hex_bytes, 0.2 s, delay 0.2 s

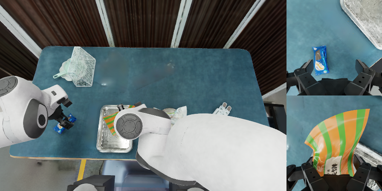R -87 722 168, -15 95 29, 41 32 -85, 71. L -354 690 161, 3 100 -3, 70 -4 -71, 85. Camera 831, 0 93 36, 100 0 0

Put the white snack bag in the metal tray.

80F8037E28087F87EC2B4805809800800800800015
